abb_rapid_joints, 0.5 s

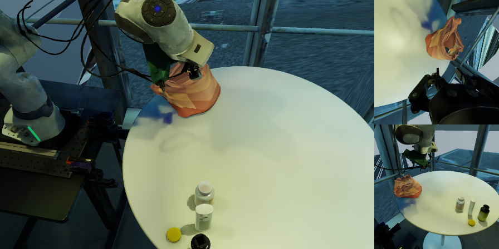R joints -15 -3 18 -129 41 129 -44, 548 130 250, 16 54 -83, -40 80 44, 56. Camera 655 -604 862, -11 63 -77, 98 18 0
MoveAbsJ [-15.0,-2.5,17.7,-128.7,41.0,128.9,-43.6], vmax, fine, tool0;
g_MoveTo 55.9;

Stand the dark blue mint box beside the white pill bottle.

MoveAbsJ [-4.5,-11.2,23.1,-147.1,102.1,146.6,-43.3], vmax, fine, tool0;
g_MoveTo 55.6;
